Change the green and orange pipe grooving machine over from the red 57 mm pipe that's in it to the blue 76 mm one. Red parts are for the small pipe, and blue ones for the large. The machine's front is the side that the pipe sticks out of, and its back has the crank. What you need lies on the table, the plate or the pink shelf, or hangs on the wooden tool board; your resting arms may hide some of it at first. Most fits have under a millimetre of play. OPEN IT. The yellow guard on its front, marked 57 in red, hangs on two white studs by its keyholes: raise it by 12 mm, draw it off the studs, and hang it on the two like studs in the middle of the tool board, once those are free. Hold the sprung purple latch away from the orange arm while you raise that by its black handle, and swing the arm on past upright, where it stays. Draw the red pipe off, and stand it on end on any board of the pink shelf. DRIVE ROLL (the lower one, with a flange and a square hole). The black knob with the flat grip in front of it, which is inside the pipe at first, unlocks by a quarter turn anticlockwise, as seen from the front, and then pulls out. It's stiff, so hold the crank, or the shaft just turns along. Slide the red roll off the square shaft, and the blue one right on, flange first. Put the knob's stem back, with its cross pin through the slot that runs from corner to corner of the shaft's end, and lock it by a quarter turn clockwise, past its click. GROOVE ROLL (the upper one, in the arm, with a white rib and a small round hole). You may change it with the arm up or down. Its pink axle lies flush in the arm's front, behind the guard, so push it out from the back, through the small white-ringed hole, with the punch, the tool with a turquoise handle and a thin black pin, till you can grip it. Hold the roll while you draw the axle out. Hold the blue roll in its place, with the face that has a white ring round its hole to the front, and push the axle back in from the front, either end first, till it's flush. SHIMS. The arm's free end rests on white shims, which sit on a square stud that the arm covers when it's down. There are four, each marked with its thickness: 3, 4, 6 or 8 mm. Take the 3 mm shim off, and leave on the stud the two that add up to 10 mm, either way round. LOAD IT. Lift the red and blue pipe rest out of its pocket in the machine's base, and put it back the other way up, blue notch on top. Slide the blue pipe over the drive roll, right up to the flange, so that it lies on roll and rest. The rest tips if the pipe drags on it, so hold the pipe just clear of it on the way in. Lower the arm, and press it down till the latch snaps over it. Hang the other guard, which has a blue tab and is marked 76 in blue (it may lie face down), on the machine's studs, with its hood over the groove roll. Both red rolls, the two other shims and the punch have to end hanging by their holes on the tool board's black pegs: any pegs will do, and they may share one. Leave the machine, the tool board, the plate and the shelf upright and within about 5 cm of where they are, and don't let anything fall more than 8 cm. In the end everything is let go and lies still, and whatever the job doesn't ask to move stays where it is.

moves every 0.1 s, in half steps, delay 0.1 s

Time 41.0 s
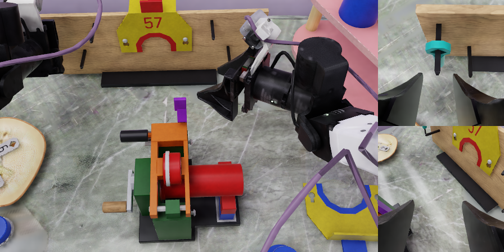C559 R507630351414514549550508586068 L427641377497552586600500503045

R516498418516460507500
R512498416513462507500
R506498408509462505500
R500496405507462502500
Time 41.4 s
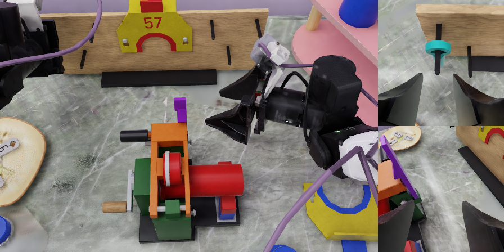C559 R509634340407512533535510593068 L427641377497552586600500503045

R496496403506464501500
R492492401507462499500
R491496407506464498500
R488500412505466496500
